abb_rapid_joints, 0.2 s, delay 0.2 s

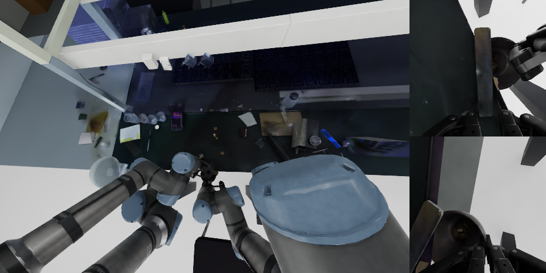R joints 21 -100 -153 -20 74 189, 96 21 -47, 27 5 -96, -94 -20 -28, 5. L joints -115 -79 -152 -38 90 87, 184 72 15, 0 0 -100, -92 39 0, 23. Camera 153 -86 782, 26 17 -95, 5 -98 -17
T_ROB_R: MoveAbsJ [21.0,-100.1,-153.3,-19.7,74.0,189.0], vmax, fine, tool0;
T_ROB_R: g_MoveTo 5.1;
T_ROB_L: MoveAbsJ [-115.2,-79.4,-152.5,-37.9,90.2,87.4], vmax, fine, tool0;
T_ROB_L: g_MoveTo 22.8;

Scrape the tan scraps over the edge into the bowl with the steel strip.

T_ROB_R: MoveAbsJ [21.0,-101.3,-152.6,-19.3,73.7,189.1], vmax, fine, tool0;
T_ROB_R: g_MoveTo 0.3;
T_ROB_L: MoveAbsJ [-115.2,-76.8,-154.1,-39.0,90.2,73.4], vmax, fine, tool0;
T_ROB_L: g_MoveTo 22.5;
